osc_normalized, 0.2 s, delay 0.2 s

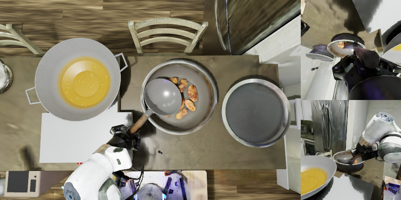R 410 58 246, 46 -41 -78, 59 80 -8, 30. Camera 454 -13 1011, 10 1 -99, -1 -100 -1

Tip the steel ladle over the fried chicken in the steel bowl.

[-0.002, -0.002, -0.028, -0.012, -0.003, 0.003, 1.00]
